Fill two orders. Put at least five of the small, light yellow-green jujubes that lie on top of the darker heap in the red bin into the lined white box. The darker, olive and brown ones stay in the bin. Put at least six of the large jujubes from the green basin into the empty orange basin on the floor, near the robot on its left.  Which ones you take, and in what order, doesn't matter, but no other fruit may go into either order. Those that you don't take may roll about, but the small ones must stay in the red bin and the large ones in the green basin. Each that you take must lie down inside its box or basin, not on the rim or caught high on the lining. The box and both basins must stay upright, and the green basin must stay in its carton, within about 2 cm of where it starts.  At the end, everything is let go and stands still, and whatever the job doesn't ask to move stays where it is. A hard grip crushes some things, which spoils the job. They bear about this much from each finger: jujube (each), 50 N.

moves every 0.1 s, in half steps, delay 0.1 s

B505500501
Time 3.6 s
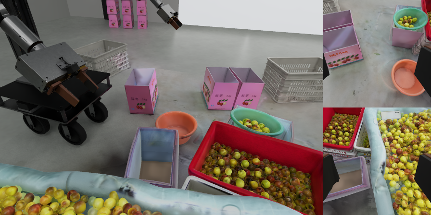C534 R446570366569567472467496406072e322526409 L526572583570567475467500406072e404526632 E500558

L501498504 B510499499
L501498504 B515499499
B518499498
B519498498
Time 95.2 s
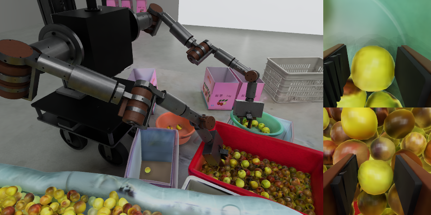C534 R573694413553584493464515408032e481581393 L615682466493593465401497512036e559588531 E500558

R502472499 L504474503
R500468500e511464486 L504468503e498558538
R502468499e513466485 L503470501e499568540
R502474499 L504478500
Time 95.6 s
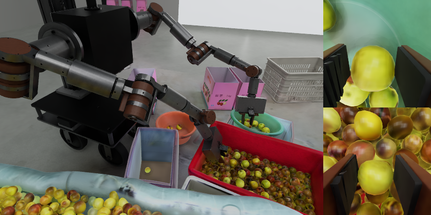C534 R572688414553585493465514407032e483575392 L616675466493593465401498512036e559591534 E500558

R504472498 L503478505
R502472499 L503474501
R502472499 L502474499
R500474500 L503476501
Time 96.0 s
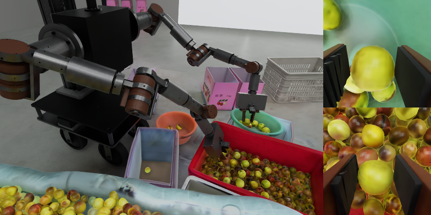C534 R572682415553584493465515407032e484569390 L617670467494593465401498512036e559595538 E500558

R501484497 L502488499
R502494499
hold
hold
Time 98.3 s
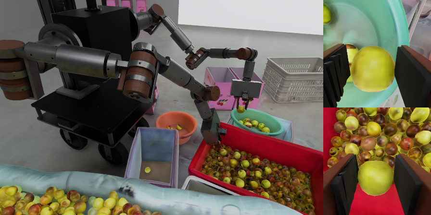C534 R563664415543590496470510405032e485548381 L608656476495596472403502525036e559604550 E500558

R482482504500496504500 L483490515501506497500
R481480502500496504500 L484492517504506498500
R481480502500498504500 L484492514504504498500
R481484502500498504500 L482494513503504496500
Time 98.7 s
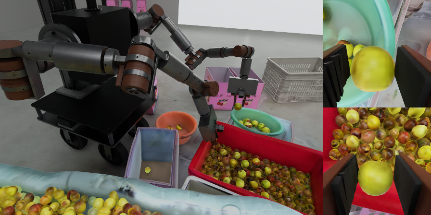C534 R558659416539592497471509405032e484543379 L604654480495596474405503530036e558607553 E500558

R480488505500498504500e498490486 L480498514503506496500
R476488505500498504500 L479500517502506499500
R476488505500498504500 L480498514502506499500
R478488504500498504500 L480498514503506496500
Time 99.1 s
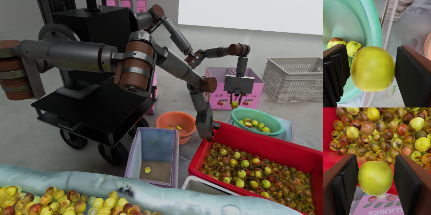C534 R553656417536593497473507404032e483539377 L600653483496597476406504534037e557610556 E500558

R478488506500496504500 L480498514503506496500
R478490504500496504500 L480502514
R476494505500498504500 L479504512504504498500
R474496506500498504500 L477506513504506498500
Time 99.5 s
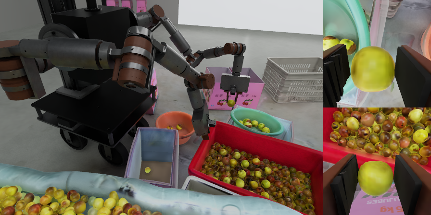C534 R548654418532595498475506403032e483536375 L595652486497598478407505537037e556612559 E500558

R474494506500498504500 L477506513501506497500
R474494506500498504500 L477506513503506496500
R476496505500496504500 L479506512504506498500
R476498505501496506500 L480508509504506498500
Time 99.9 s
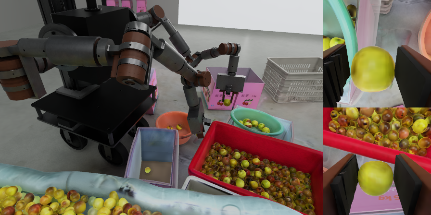C534 R542653419529596498476505403032e482534375 L591653489498598480409506542037e554615562 E500558

R474500506 L478512510503506496500
R474500506500498504500 L478512510
R472502507500498504500 L478512510502504499500
R474502506500498504500 L478512510504506498500
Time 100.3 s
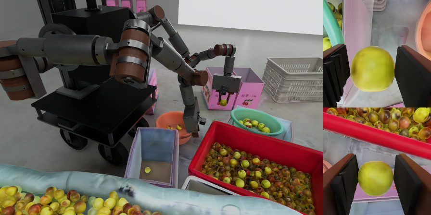C534 R536653420525597499478505403032e482532374 L586655491499598482411507545037e553618564 E500558

R474500506500496504500 L478512510504506498500
R474504506500496504500 L480512509503506496500
R474504506501498506500 L480514509503506496500
R475504508500498504500 L478516510504506498500
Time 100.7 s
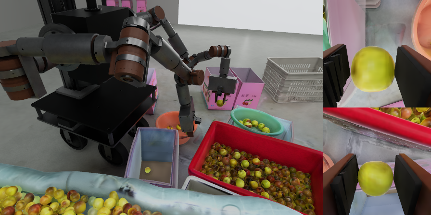C534 R530653422522598500480504402032e481531373 L582657493500599484413508549037e551620566 E500558

R475504508500498504500 L478514510504506498500
R472504507500498504500 L479514508502506499500
R474504506500496504500 L479516508502506499500
R474506506498496505500 L480516509503506496500
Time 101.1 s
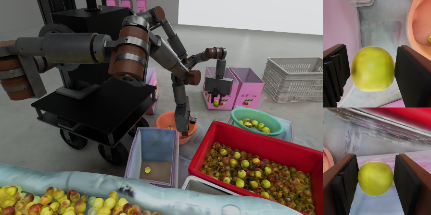C534 R525653423518598500481503402032e481530373 L577660495501599487415508553037e549622568 E500558

R475508508500498504500 L479516508503506496500
R475508508501498506500 L479516508504504498500
R474506506501498506500 L479516508504506498500
R473508508500496504500 L479516508504506498500
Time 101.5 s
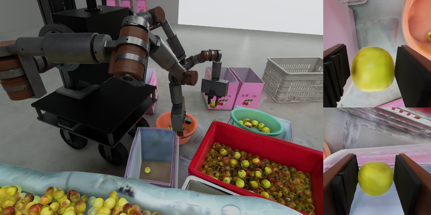C534 R519655424514599500483502401032e481530374 L573663497503599489418508556037e547625570 E500558

R474508506e500496509 L480516509502506499500
R476508505500498504500 L482514509501506497500
R476510505499498507500 L480516509503506496500
R478512506500498504500 L477516508504506498500
